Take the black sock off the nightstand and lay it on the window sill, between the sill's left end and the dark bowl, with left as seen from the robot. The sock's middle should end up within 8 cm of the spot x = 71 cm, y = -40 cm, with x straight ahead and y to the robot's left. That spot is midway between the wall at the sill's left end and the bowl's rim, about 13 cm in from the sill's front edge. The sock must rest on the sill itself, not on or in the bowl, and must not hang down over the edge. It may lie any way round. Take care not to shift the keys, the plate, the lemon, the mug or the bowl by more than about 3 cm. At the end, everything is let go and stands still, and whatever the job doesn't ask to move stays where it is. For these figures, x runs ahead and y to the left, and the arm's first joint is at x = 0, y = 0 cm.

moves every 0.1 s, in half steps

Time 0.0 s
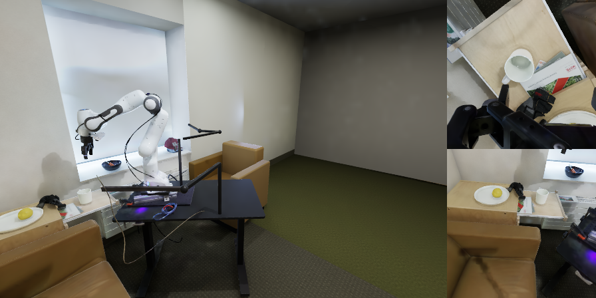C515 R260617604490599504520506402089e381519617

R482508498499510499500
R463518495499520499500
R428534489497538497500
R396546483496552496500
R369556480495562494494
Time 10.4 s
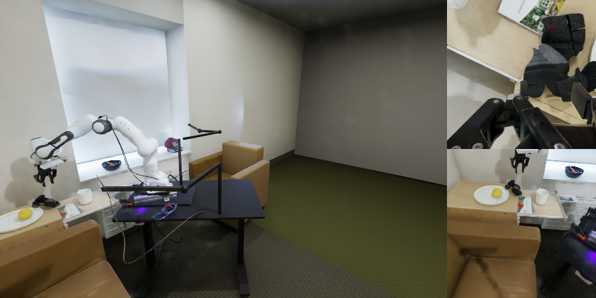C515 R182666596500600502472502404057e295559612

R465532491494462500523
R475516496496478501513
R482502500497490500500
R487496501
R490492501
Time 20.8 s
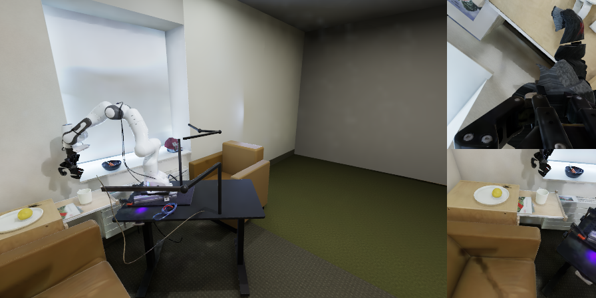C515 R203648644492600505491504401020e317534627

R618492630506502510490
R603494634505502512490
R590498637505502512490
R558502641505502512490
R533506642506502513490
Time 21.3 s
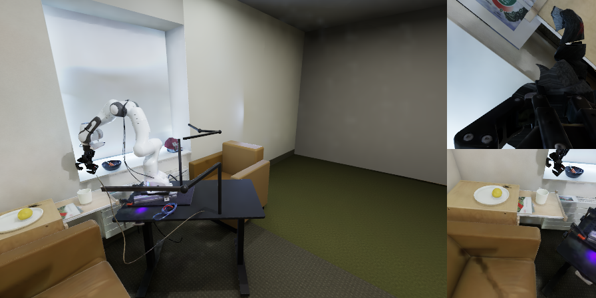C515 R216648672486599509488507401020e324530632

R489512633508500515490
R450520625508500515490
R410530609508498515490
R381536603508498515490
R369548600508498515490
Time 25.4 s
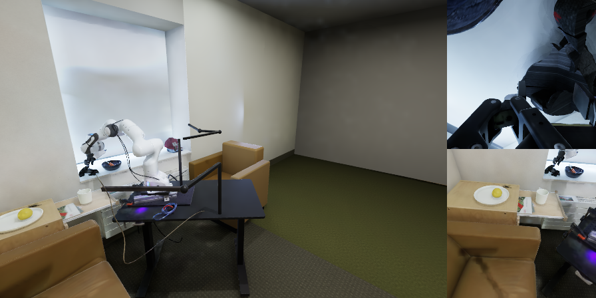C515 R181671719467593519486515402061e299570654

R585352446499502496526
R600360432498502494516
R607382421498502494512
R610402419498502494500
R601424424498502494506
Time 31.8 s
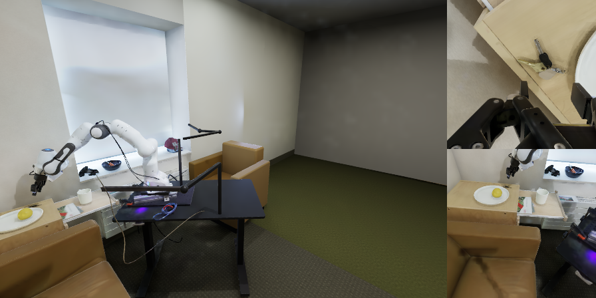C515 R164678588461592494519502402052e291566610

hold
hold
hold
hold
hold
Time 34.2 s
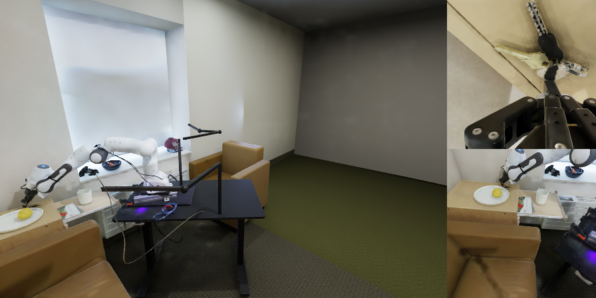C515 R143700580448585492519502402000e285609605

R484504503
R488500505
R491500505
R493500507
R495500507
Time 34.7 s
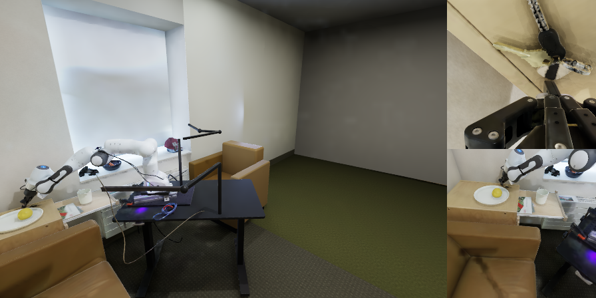C515 R142701580447584492519503402000e286614605

R495500507
R497500505
R498500504
hold
hold
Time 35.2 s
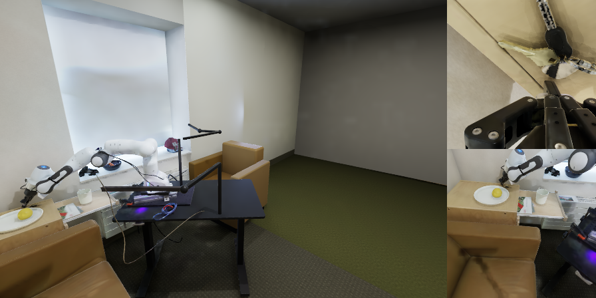C515 R141701581446584492520503402000e286615605

hold
hold
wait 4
R505500506
R511500512
R519500512
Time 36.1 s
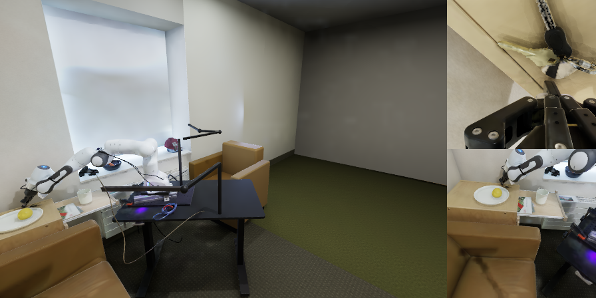C515 R141701581446584491519502402000e286614606

R527500516
R539500514
R547500514
R556500512
R563500514
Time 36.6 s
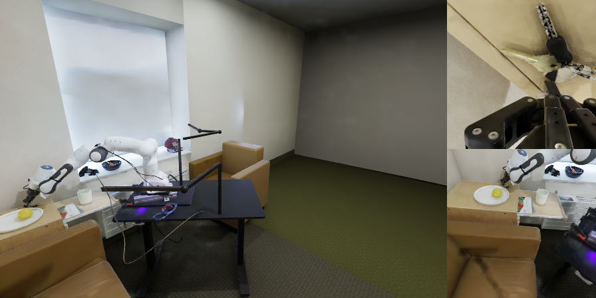C515 R144701582445583490520501402000e285606607

R563500514
R563500516503502495500
R557500519503502495500
R551500519503502495500
R543500518
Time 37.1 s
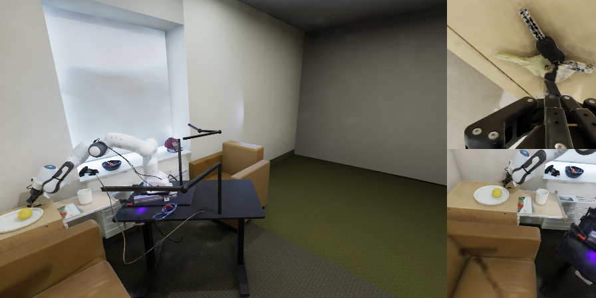C515 R150701582446583490521501402000e284597607

R534500518
R526492517
R519484515
R519462515501504499514
R519440512503504500509
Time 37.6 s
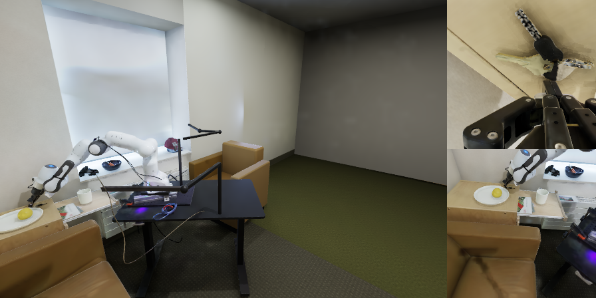C515 R152700583447584490521501402007e285593607

R535408515503504495540
R550386517505504488532
R577374523505504482540
R599370527506504476540
R606392529504504478540
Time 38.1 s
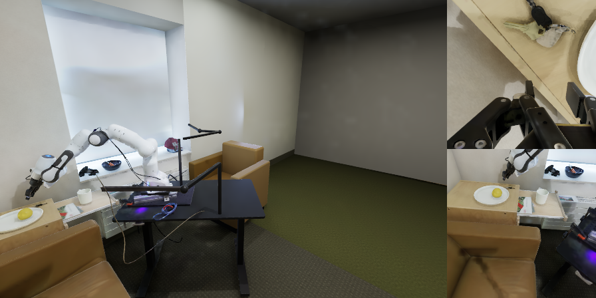C515 R156681583451587491522502402046e287576608

R606414529504506480540
R588450524501506486537
R567476518500506492528
R549492516499506493518
R535498512499506496508
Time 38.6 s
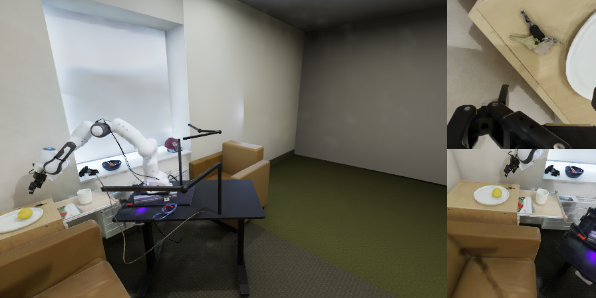C515 R165674585457590492522502402089e293563609

R526496511499506499500
R521492511
R516488509
R509488508
R505492503
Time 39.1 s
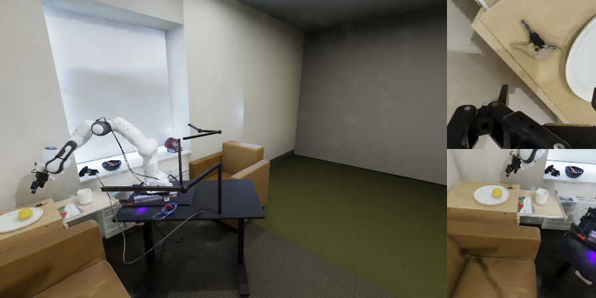C515 R168673586457590493519501402089e294560609

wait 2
R496504501
R494504500
R493504501
R493504501
R493504501
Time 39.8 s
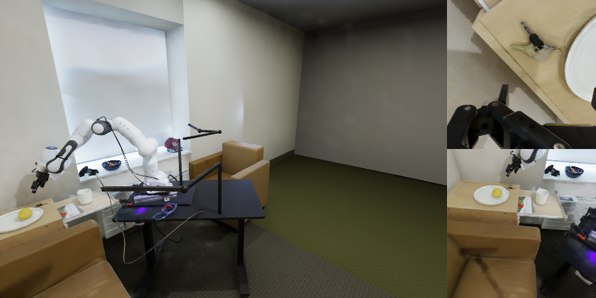C515 R169672586457590493519501402089e295559609

R493504501
R493504501
R493504501
R494504500
R493502498
R493502498
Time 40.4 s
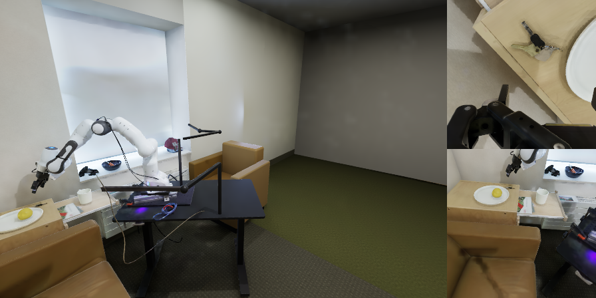C515 R168673586457590493519502402089e294559609

R495500497
R496500498
hold
hold
hold
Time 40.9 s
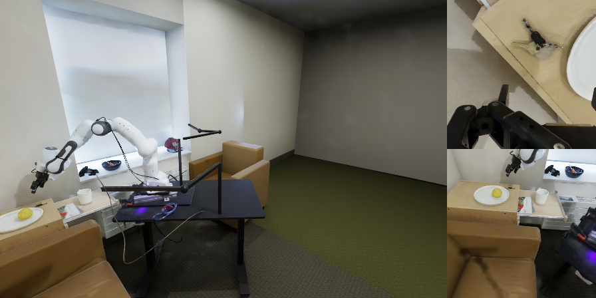C515 R168673586457590493519502402089e294560609

hold
hold
hold
hold
hold
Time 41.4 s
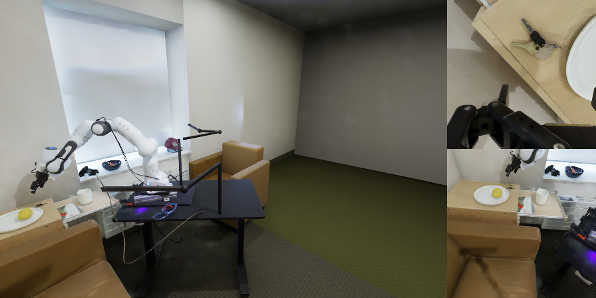C515 R168673586457590493519502402089e294560609

hold
hold
hold
hold
hold
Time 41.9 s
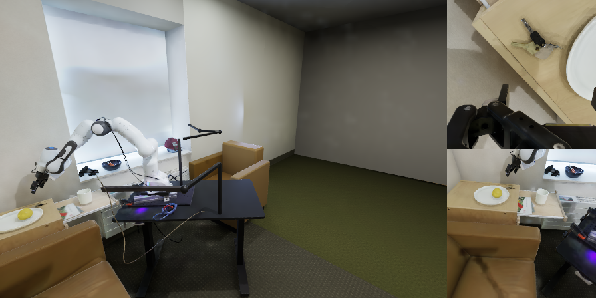C515 R168673586457590493519502402089e294560609

done
